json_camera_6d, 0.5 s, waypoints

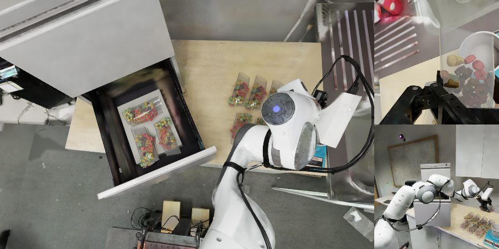R 430 -33 672, 70 0 71, -28 92 27, 60. Camera 952, -11 -24 -96
{"arm": {"position": [0.430, -0.033, 0.672], "rotation": [0.656, 0.389, -0.646, -0.277, 0.921, 0.274], "gripper": 0.060}}

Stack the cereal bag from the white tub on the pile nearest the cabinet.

{"arm": {"position": [0.356, -0.027, 0.704], "rotation": [0.475, 0.827, -0.300, -0.778, 0.554, 0.296], "gripper": 0.060}}
